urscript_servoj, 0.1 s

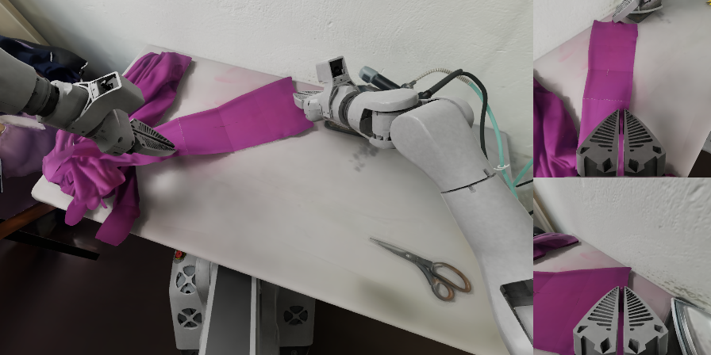R joints -50 -41 -24 -98 45 -48 0, 549 -184 46, 72 32 -62, 41 -91 0, 8. L joints -3 67 85 -114 -52 54 -31, 365 155 66, 18 -39 -91, -91 -42 0, 8. Base. Camera 75 -72 552, 39 -2 -92, -2 -100 2
servoj([-0.8742, -0.7147, -0.4150, -1.7155, 0.7818, -0.8361, 0.0075]) # right
rq_move(238) # right
servoj([-0.0558, 1.1759, 1.4752, -1.9971, -0.9049, 0.9410, -0.5424]) # left
rq_move(239) # left
set_base([0.000, 0.000, 0.0000])

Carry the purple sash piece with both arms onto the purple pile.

servoj([-0.8699, -0.7080, -0.4381, -1.6645, 0.7572, -0.7874, 0.0345]) # right
rq_move(255) # right
servoj([-0.0374, 1.1689, 1.4834, -1.9822, -0.8963, 0.9206, -0.5331]) # left
rq_move(255) # left
set_base([0.000, 0.000, 0.0004])
